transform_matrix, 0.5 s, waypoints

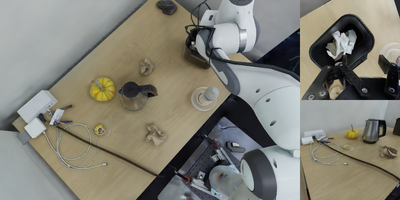R 466 -401 241, -4 -13 -99, -89 46 -3, 69. Camera 397 114 1069, 14 -16 -98, -75 -67 0
matrix: -0.458 -0.888 -0.037 0.466 -0.879 0.459 -0.134 -0.401 0.135 -0.029 -0.990 0.241; gripper: 0.069

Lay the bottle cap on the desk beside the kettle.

matrix: -0.785 -0.619 -0.030 0.406 -0.615 0.785 -0.073 -0.333 0.069 -0.039 -0.997 0.234; gripper: 0.075
